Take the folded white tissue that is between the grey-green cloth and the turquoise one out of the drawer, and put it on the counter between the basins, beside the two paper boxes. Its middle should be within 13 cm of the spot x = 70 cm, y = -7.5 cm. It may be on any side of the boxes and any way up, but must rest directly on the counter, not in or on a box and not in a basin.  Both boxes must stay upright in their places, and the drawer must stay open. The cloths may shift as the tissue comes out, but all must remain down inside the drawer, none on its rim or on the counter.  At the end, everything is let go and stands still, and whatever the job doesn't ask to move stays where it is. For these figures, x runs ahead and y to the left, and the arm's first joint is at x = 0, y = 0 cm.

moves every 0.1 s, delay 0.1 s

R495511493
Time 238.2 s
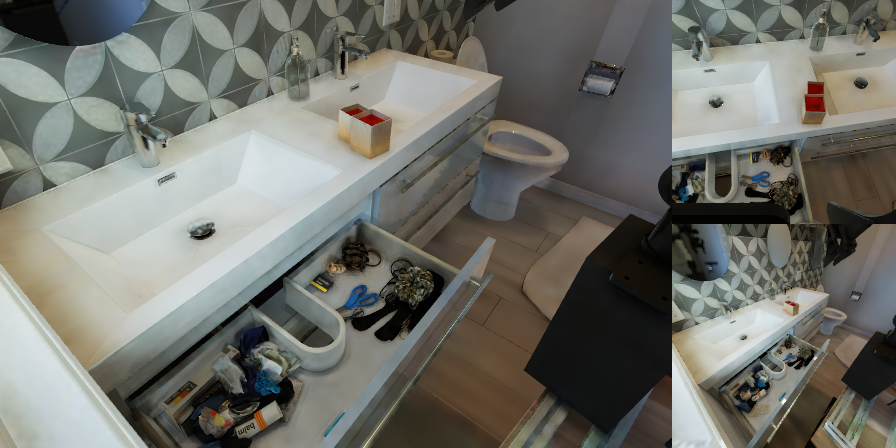C541 R549540410450566556575500566073

R490521486500499499500
R483538476499498499500
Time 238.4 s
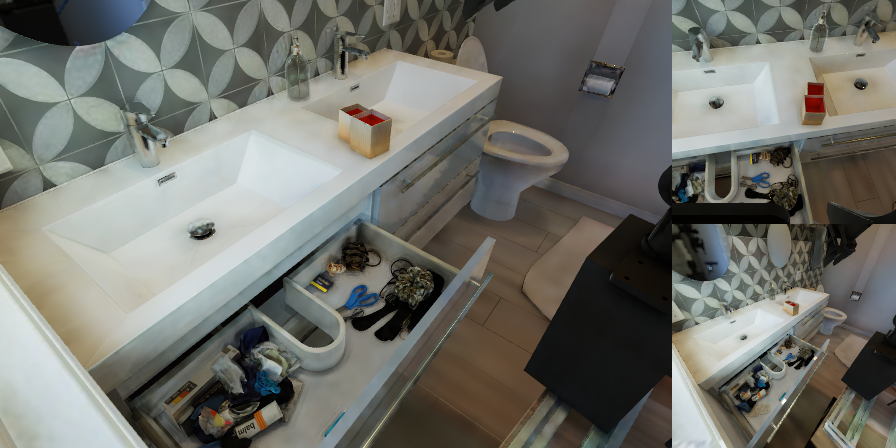C541 R548540409450565556574500567073

R480551470497498498500
R477561467497498497500
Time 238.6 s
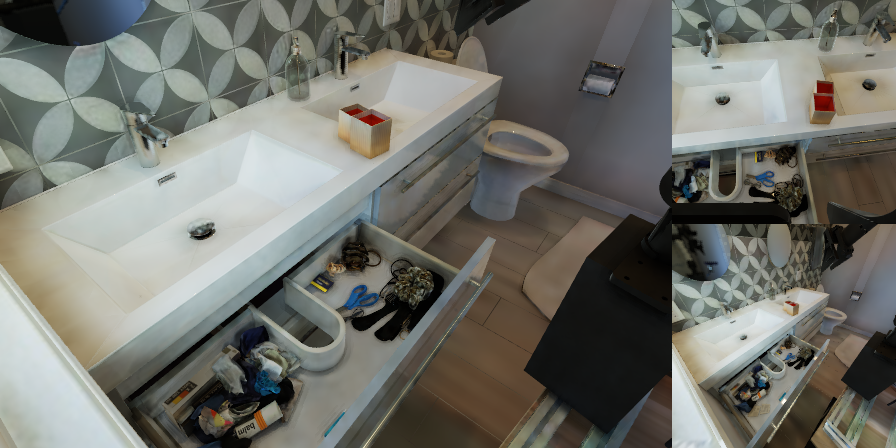C541 R545546404448566554572499570073

R474564466498498498500
R471564465499498499500
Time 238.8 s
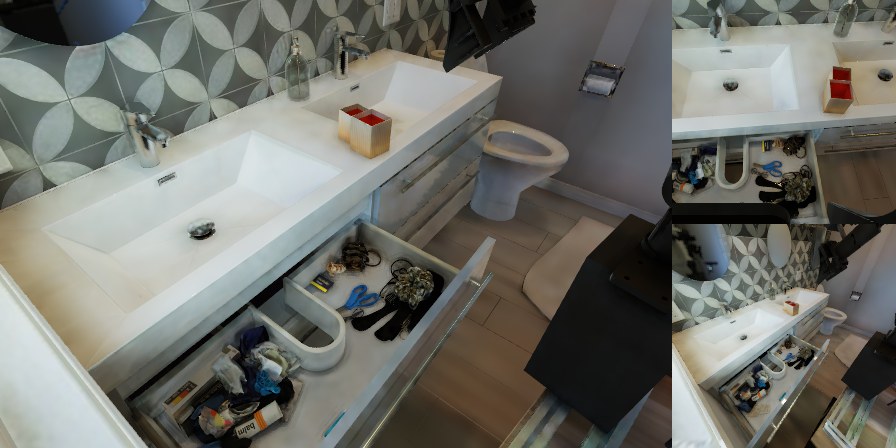C541 R541556397448569550569499573073

R469564466499499499500
R467566468499499499500
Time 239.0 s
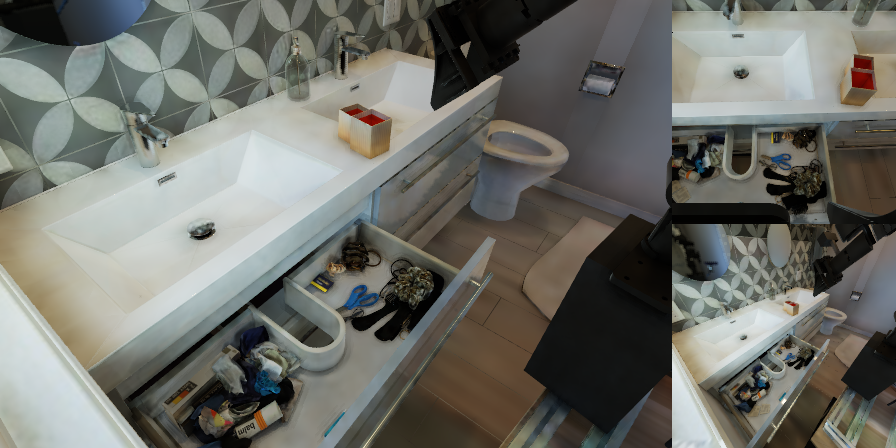C541 R536566390447571547565499576073

R467567468499498499500
R468567467499498500500
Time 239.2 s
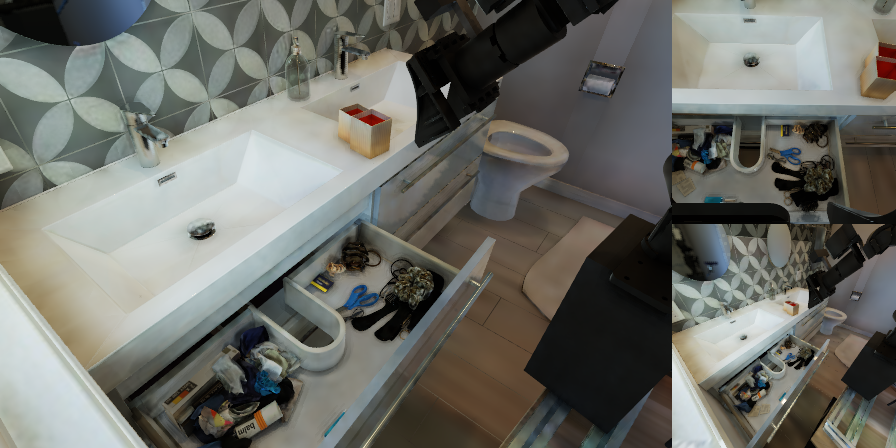C541 R531577383447573543562498578073

R467565466499497500500
R466564466499497501490
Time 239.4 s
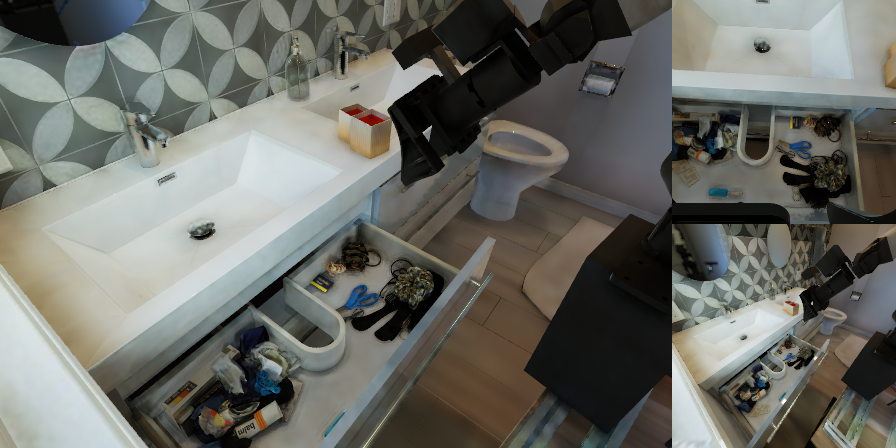C541 R528586378448575541560498580073

R466563465499497502490
R466563464498497502487
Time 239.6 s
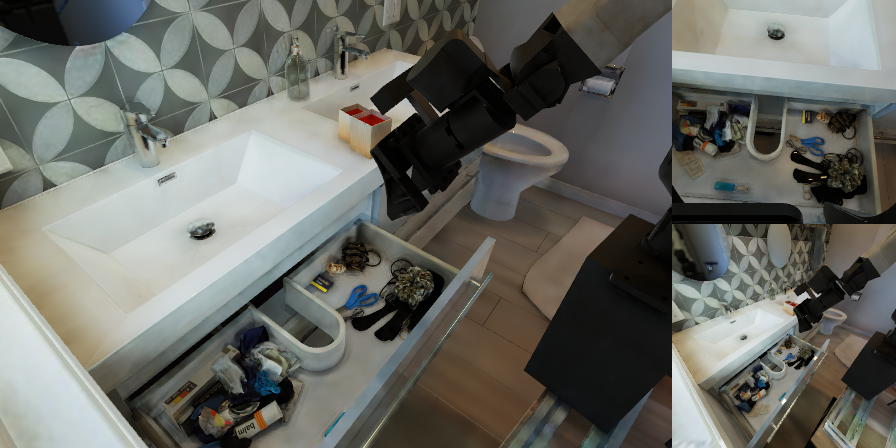C541 R521599370448577537555498583063

R467564463498497502495
R464563464498497502485
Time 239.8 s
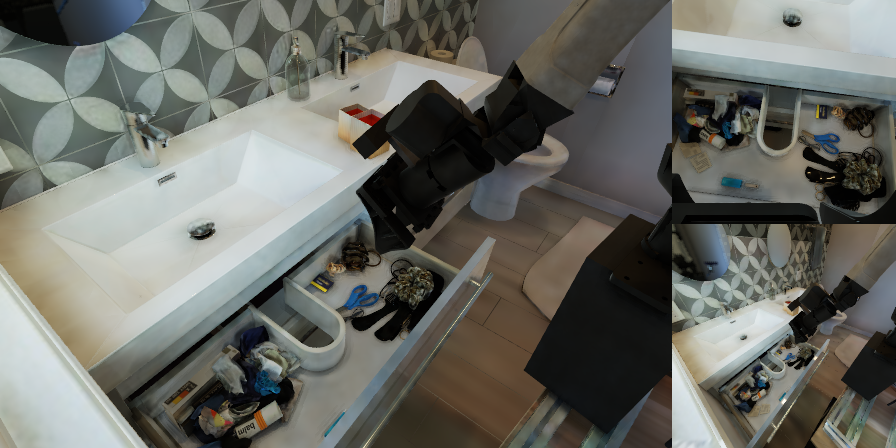C541 R517611363448579534552497586054

R459560465498497503500
R456560470498497504494
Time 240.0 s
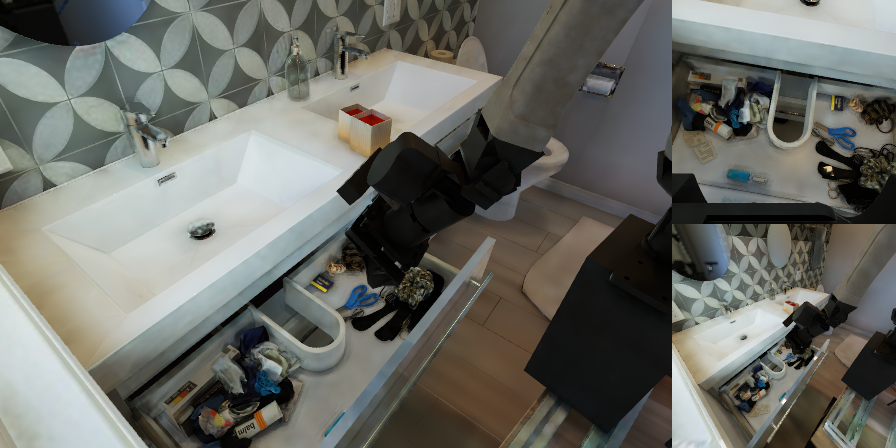C541 R513622356449581531548497587045

R458563473498497504506
R462569482499498502500
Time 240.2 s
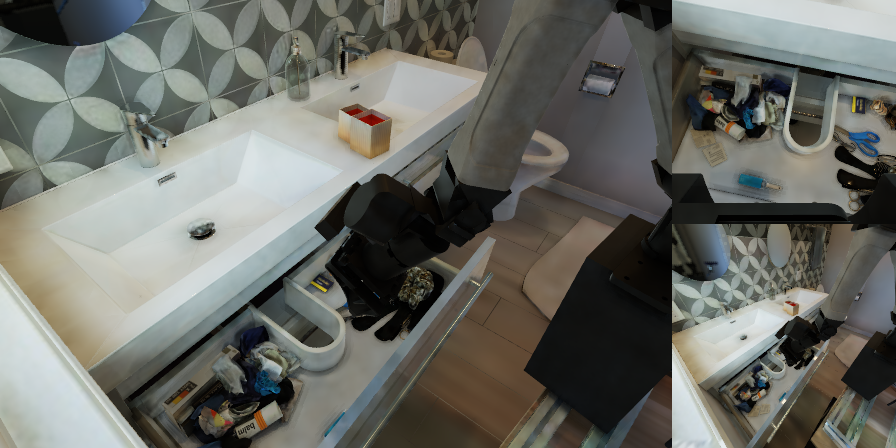C541 R506632351447580528546499589046

R466573487
R470572495
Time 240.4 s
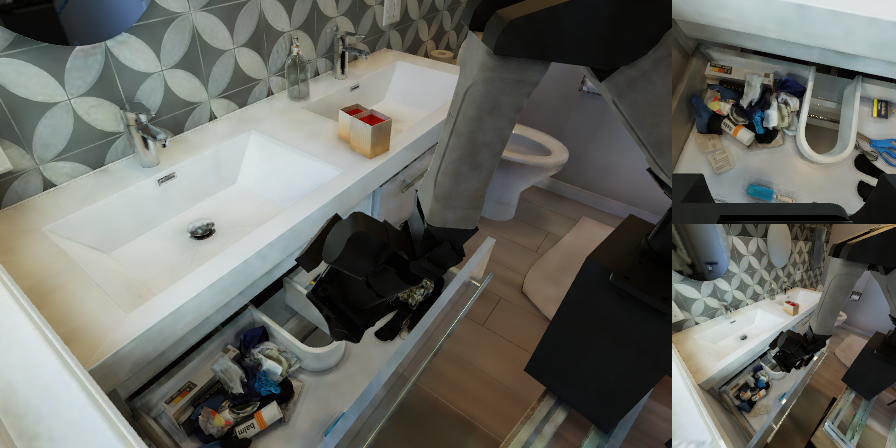C541 R499644348446580526544500590045

R473570500
R479564506
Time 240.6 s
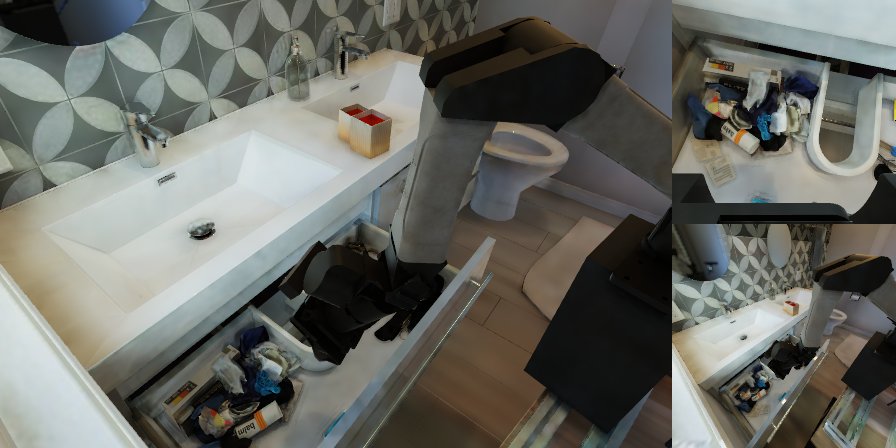C541 R492655347445580526544500590045

R483559510
R490551512
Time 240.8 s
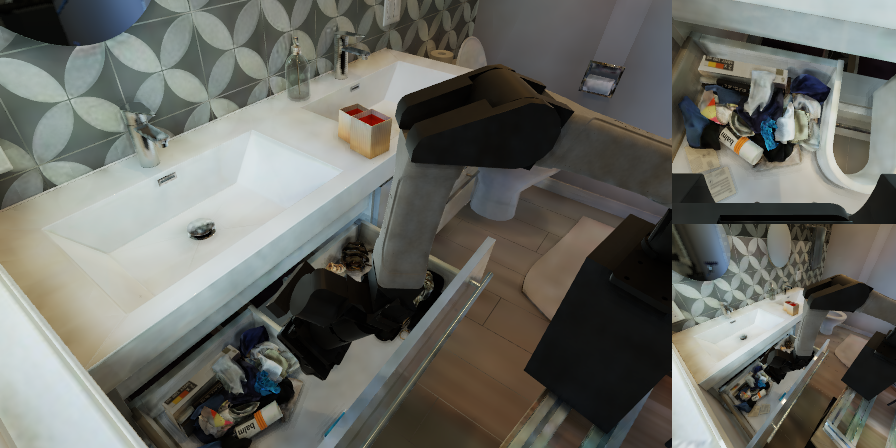C541 R487665346444579526544501590045

R494546515
R501539513500499496500
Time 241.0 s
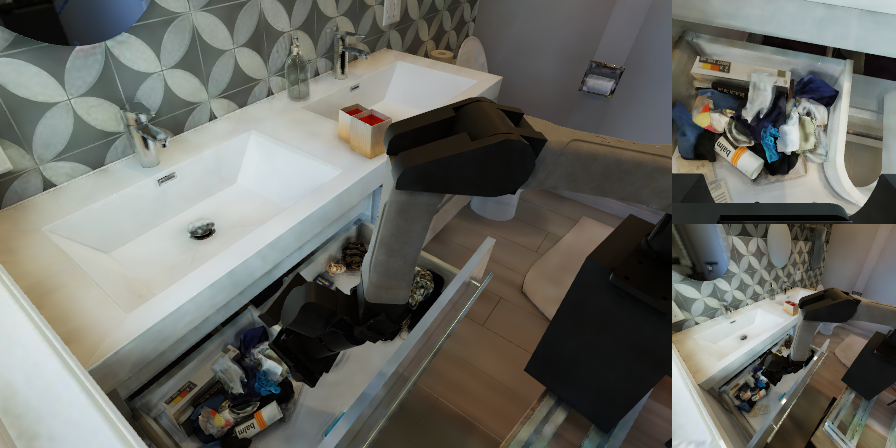C541 R482671348443577527544502590045

R507535510499498495500
R514528505499498493500
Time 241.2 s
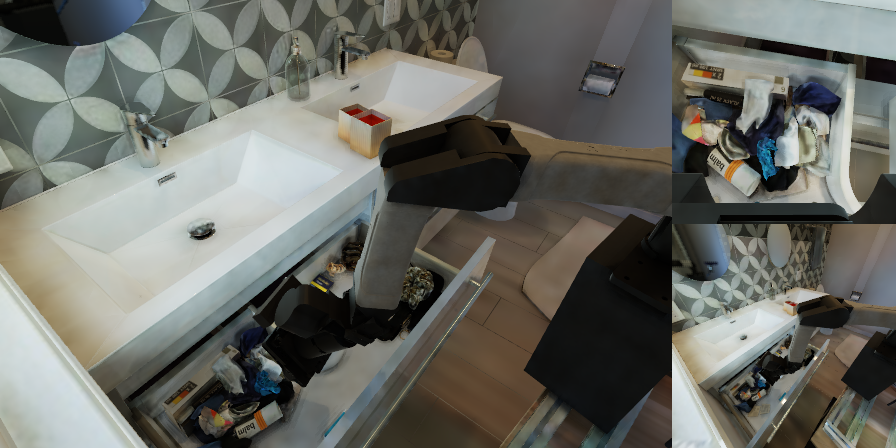C541 R479675350441576527545503589045

R518522502499498493500
R519518501500499493500
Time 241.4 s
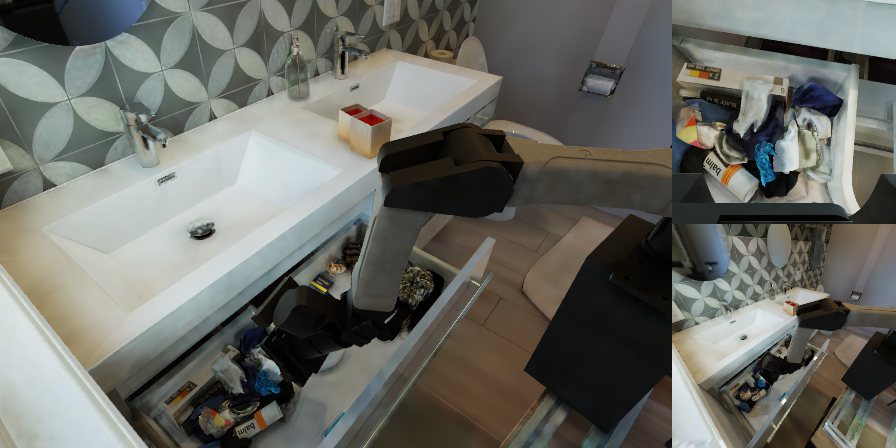C541 R478677351441576526544503590045

R519517500500499493500
R519517501500499493500
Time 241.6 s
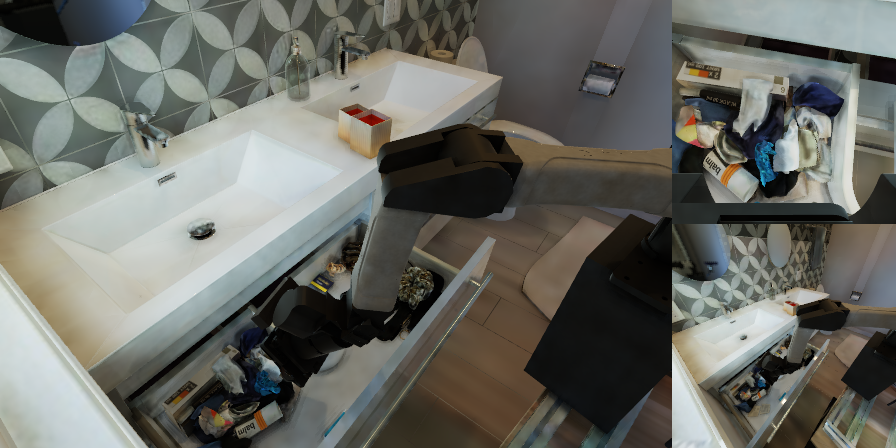C541 R478677351441576526544503590045

R519517501500499493500
R518516500500499493500
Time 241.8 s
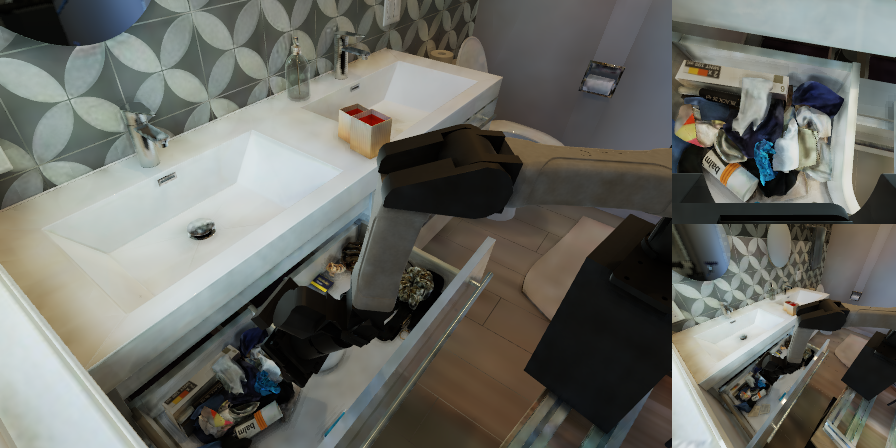C541 R479677351442577526544503590045

R515512501500500495500
R508506501
